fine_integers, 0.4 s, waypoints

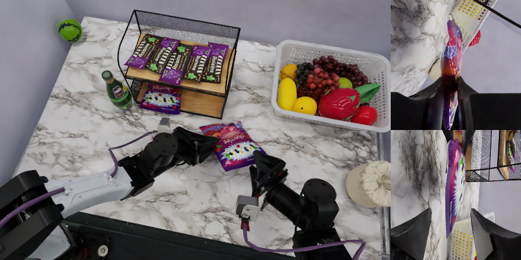R 292 -148 136, 52 77 -36, 51 6 86, 55. L 340 -37 111, 68 -60 -41, 54 4 84, 15. Camera 134 -29 779, 32 7 -94, 18 -98 -1
29232,-14773,13599,11901,22018,16996,5465,33987,-3684,11085,16333,11684,2930,1540

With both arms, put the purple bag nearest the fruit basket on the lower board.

30370,-13335,13477,11709,21797,17043,0,33947,-3749,11076,16368,11602,2948,0
